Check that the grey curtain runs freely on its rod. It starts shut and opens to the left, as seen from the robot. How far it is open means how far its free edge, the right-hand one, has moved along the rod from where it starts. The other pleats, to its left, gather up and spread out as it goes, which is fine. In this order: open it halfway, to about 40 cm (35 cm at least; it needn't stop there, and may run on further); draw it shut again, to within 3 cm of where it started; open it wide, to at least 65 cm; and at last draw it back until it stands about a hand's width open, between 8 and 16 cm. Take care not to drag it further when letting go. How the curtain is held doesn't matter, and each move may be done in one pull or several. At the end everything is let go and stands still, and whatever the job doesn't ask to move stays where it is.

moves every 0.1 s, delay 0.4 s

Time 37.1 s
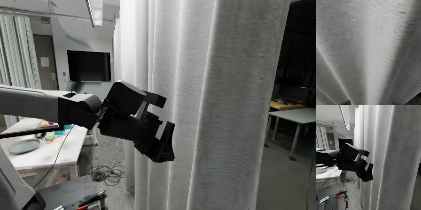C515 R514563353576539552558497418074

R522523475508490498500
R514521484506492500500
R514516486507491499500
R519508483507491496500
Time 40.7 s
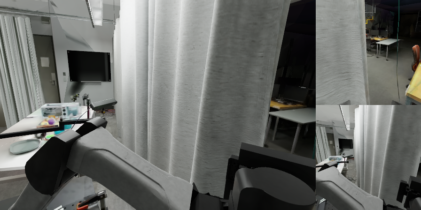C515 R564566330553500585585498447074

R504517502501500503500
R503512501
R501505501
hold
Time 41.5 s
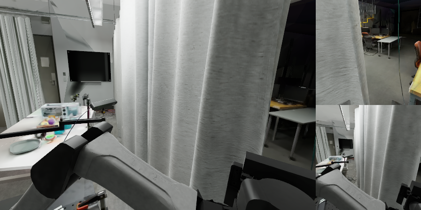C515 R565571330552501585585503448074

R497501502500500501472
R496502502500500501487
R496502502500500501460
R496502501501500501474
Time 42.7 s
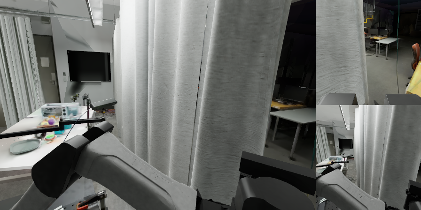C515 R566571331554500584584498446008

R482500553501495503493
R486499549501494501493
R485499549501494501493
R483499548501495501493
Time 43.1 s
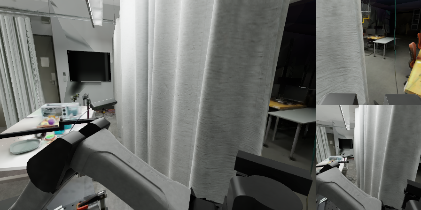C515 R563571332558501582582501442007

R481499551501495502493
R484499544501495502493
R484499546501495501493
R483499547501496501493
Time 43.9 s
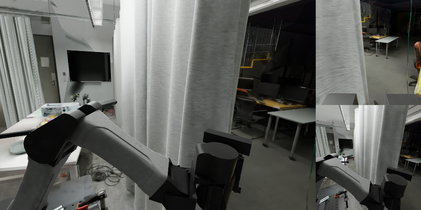C515 R557571356557501582582500443007

R480499550501496501493
R482499544501495501493
R482499544501495501493
R481499545501496501493
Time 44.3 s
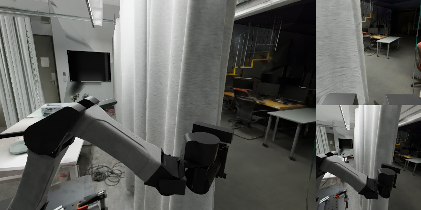C515 R553571367557502582582500443007

R479499550501496501493
R482499543501496501493
R481499543501496501493
R481499543501496501493
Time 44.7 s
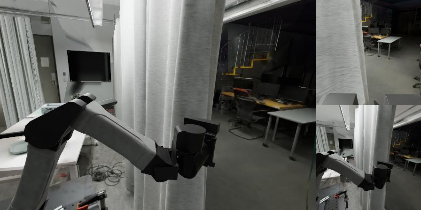C515 R550571379557502582582500443007

R479499548501496501493
R481499541501496501493
R480499542501496501493
R480499543501496501493
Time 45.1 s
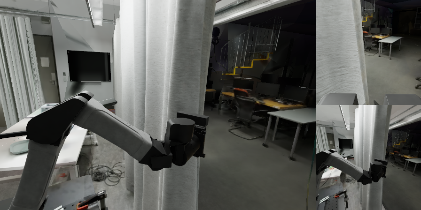C515 R546571390556502583583500444007

R479499549501496501493
R480499542501496501493
R481499542501496501493
R481499544501496501493
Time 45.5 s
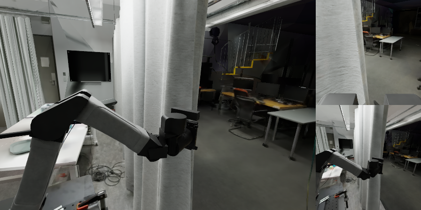C515 R543572402556502583583499444007

R483499540501496501493
R483498542501496501493
R485498543501496501493
R488498540502496501493
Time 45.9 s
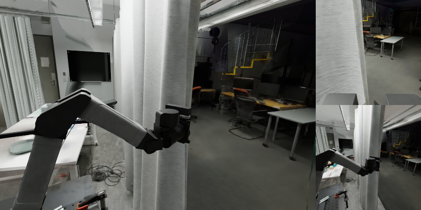C515 R538572413556502583583499444007

R490498537502496501493
R495498522502496501493
R499499509502496501493
R505498492502496500493
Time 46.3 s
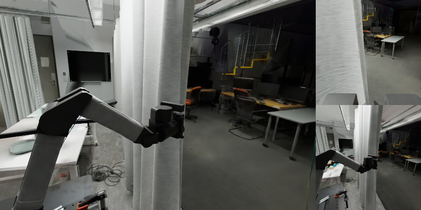C515 R534572422556503583583499444007

R509499478502495501493
R512499467502495501493
R512499469501497501493
R511499466
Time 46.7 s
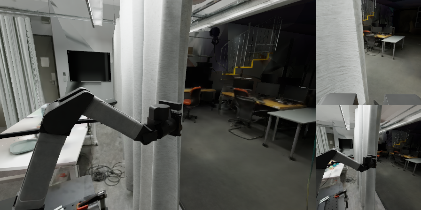C515 R533572425556503583583499444007

R508499465501497501493
R508499459501497501493
R506499467
R507499466
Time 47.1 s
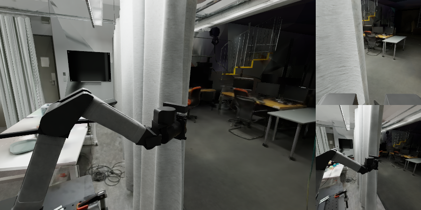C515 R537572416555503584584500445007

R507499465501497500493
R508499459501497500493
R506499467501497500493
R506499467501497500493
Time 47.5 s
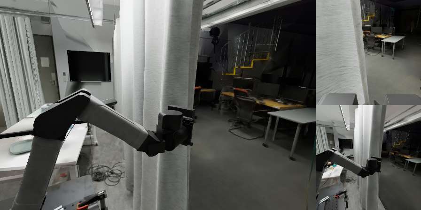C515 R541572405555503584584500445007

R507499466501497500493
R509498460501496500493
R508498468501497500493
R510498468501497500493
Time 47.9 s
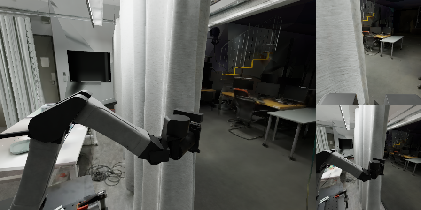C515 R545572393555503583583501445007

R512498468501496500493
R515497461501496500493
R514498467501497500493
R514497466
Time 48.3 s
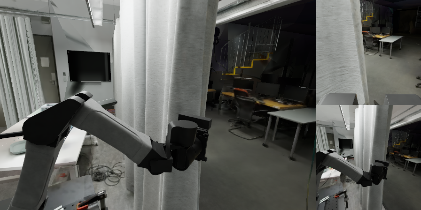C515 R547572382555502583583501445007

R515498466501497499493
R517497461501497499493
R514498467
R513498465
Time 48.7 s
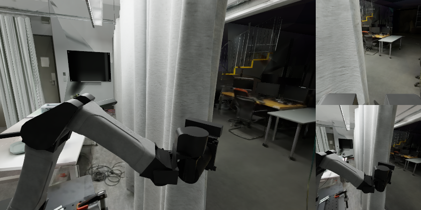C515 R550572371555502584584502445007

R514498464501497500493
R516498459501497499493
R513498466501497499493
R512498465500497500493
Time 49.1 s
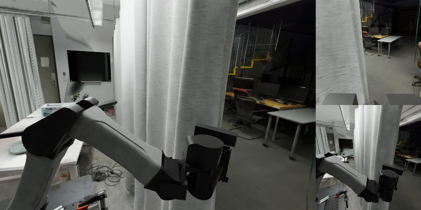C515 R554571360555502583583502445007

R512498466500496500493
R512498466500497499493
R511498467
R508498475
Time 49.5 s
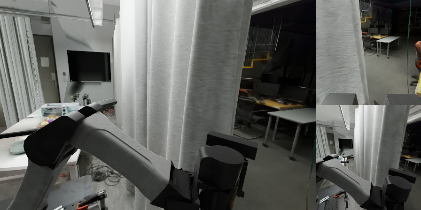C515 R558571349555502584584503445007

R508498479500497498492
R507498482500497498492
R506498482500497498492
R505498482
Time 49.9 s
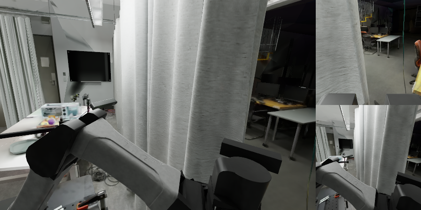C515 R561571340555502584584503445008

R505498483
R504498486
R504498487
R505498486
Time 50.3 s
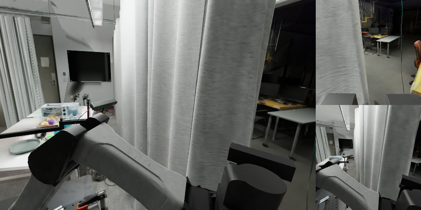C515 R563571337554502584584502446008

R505498485
R504498487
R503498489
R502498491
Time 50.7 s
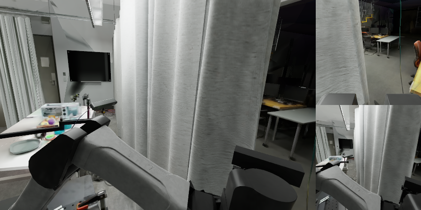C515 R563571335553501585584502447008

R502498492
R502499492
R502498492
R502498493
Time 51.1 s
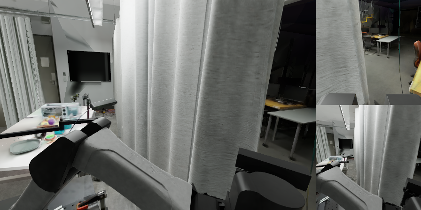C515 R564571333553501584584502446008

R501499495
hold
hold
R500499502
R500499502
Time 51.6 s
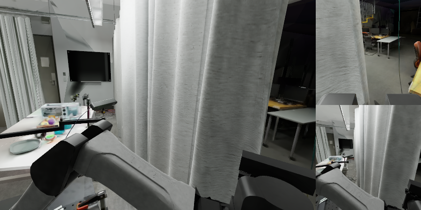C515 R565571331553501585585502447008

R500499502
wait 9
R498499507
R496499512
R491499524
R486499537
R481500550
R483499547501498503493
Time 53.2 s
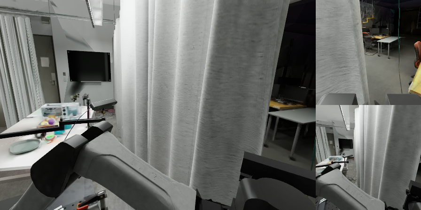C515 R565571331553501585585502447008

R482499549501498503493
R481499548
R478499551
R481499543
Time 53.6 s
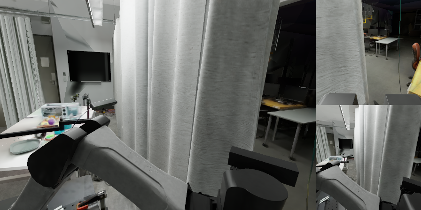C515 R562571339554500584584500446007

R480499545
R479499545
R476499550
R479499543
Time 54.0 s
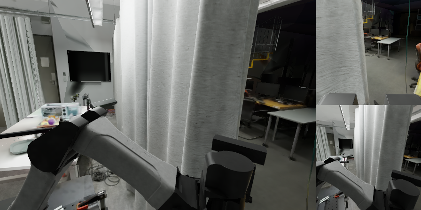C515 R559571351553500585585500447007

R479499543
R478499544
R476499548
R478499541
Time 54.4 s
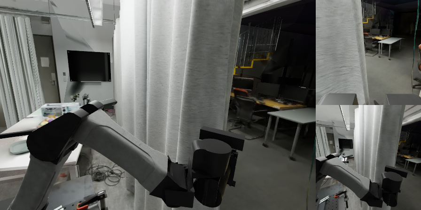C515 R555571363553500585585500447007

R477499541
R476499542
R474499547
R477499539
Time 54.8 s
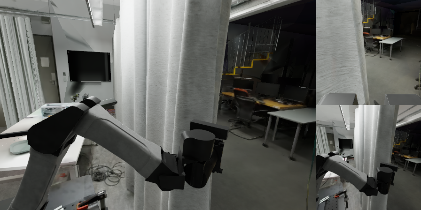C515 R552571375553501585585500447007

R476499539
R476499539
R474499545
R476499538
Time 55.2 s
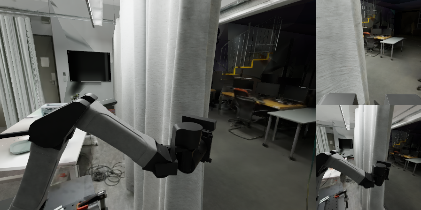C515 R548571386553501585585500447007

R475500538
R475500538
R473500543
R475500536
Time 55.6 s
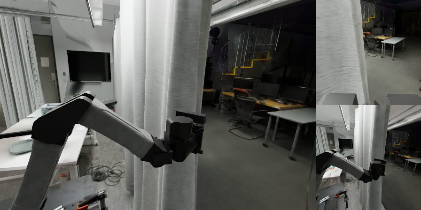C515 R545572398553501585585500447007

R475500536
R475500537
R474499543
R477499536
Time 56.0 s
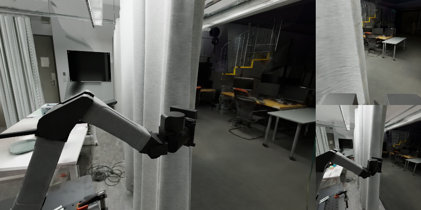C515 R541572409553501585585500447007

R478499537
R480499539
R480499545
R483499538
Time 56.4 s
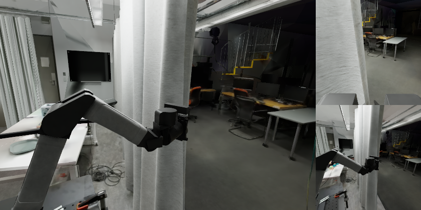C515 R536572420554501584584500446007

R482499539
R483499540
R481500546
R482500537
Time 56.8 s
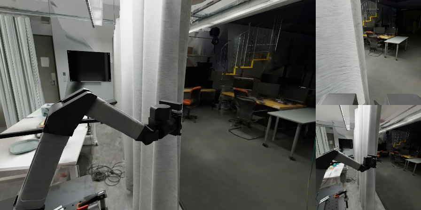C515 R531572431553502585585501447007

R482500538
R483500540
R481500546
R481500537
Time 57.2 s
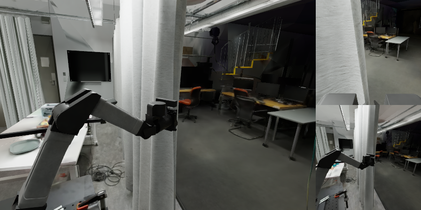C515 R527572442553502585585500447007

R480500538
R481501540
R480500545
R480500536
